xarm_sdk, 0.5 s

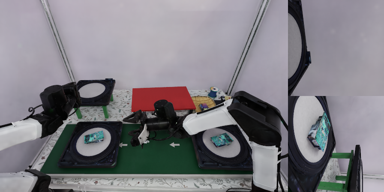R 238 88 163, 12 96 -26, 17 24 96, 70. L 369 344 284, 99 11 -5, 6 -2 100, 48. Camera -200 -4 667, 80 3 -60, 2 -100 -2
right.set_servo_cartesian([238.4, 88.0, 162.8, 105.1, -7.7, 171.0])
right.set_gripper_position(679)
left.set_servo_cartesian([369.3, 343.8, 283.5, 93.1, -1.3, 96.4])
left.set_gripper_position(463)

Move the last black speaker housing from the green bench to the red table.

right.set_servo_cartesian([270.9, 4.3, 172.8, 119.2, -22.7, 146.5])
left.set_servo_cartesian([375.5, 345.7, 212.2, 91.0, 0.2, 107.3])
left.set_gripper_position(514)
